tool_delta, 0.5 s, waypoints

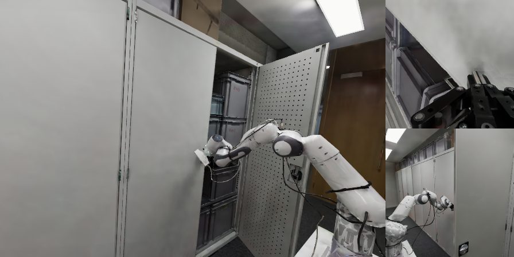R 114 379 1201, -19 72 67, -66 -60 46, 0. Camera 835, 1 9 100, 100 -9 0

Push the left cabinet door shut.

R501501497499500500500
